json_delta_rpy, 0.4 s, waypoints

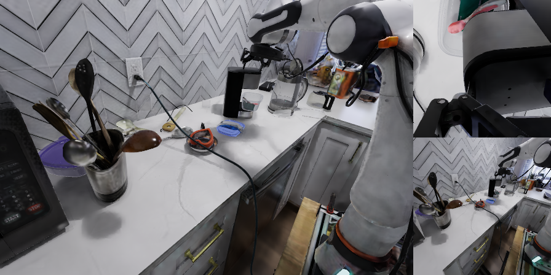R 587 -488 262, 34 -33 -88, 84 53 12, 81. Camera 167 512 476, 47 -72 -52, -81 -58 7

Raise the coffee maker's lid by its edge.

{"arm": {"position": {"x": -4.0, "y": 17.1, "z": -2.5}, "rotation": {"roll": -1.4, "pitch": -9.0, "yaw": -2.8}, "grip": 0.91}}
